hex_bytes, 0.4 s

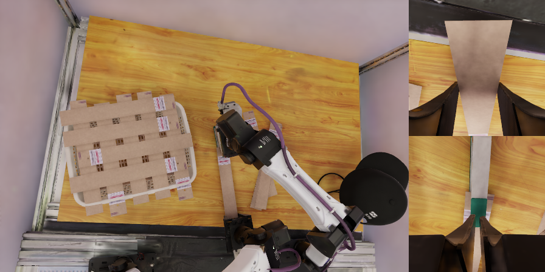R 218 752 70, -6 97 24, 97 0 25, 5. L 252 800 -174, 1 100 -7, -99 1 -12, 43. Camera 827, 19 97 14, 98 -19 0

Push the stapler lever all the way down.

7FE7FF7F7800800800F2F79E8018467FD7CD81CFFF
